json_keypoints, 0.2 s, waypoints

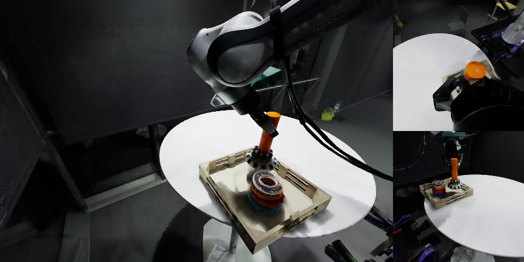R 551 134 202, -32 -61 -72, -87 49 -2, 41. Camera 285 553 445, 77 -42 -48, -50 -87 -4
{"arm": {"points": [590.3, 207.4, 289.3, 578.0, 119.4, 203.1, 525.0, 149.2, 201.7]}}

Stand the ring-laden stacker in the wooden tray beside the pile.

{"arm": {"points": [604.0, 212.0, 285.8, 572.7, 132.0, 201.3, 554.2, 142.0, 201.4]}}
